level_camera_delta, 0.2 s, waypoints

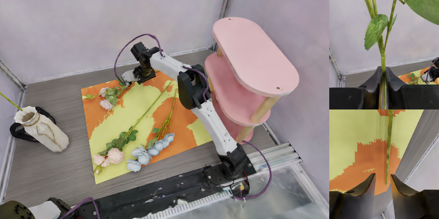R -96 686 700, -27 88 38, -51 -47 72, 26. L -488 206 338, -2 -12 99, 100 -8 1, 3. Camera 736, 0 82 57, 100 0 0

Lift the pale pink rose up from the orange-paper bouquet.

R488523517504496503500 L502526499500500500497
